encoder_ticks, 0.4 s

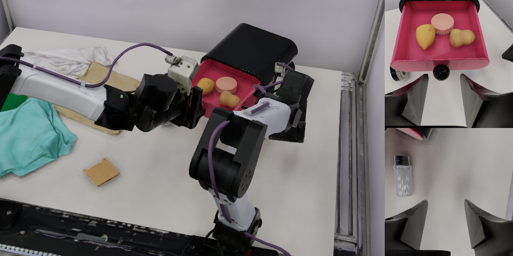R joints -18 70 42 -21 -15 -16, 303 -364 114, 69 5 -73, 7 -100 -1, 60. L joints -70 112 79 10 -44 -16, 285 -157 186, 88 -40 -28, -41 -91 1, 49. Camera -659 -363 1048, 70 15 -70, 21 -98 0
1843,2840,2529,1810,1880,1869,60,1252,3320,2952,2165,1550,1865,49

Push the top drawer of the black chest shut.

1843,2841,2529,1810,1880,1869,60,1301,3418,3036,2175,1575,1893,48
